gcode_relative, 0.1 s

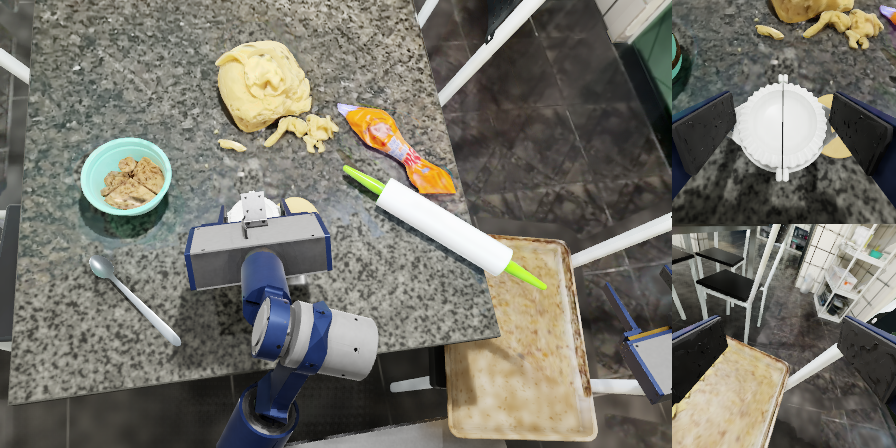R 391 -390 -1, 94 1 -34, 11 -95 29, 86. L 549 213 60, 65 0 -76, 3 -100 2, 74. Camera 290 222 695, 34 -18 -92, -15 -98 13

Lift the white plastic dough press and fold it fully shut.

T2 G91 G1 X-12.3 Y-25.4 Z9.2 A-0.6 B-0.6 C-8.6 S69.9
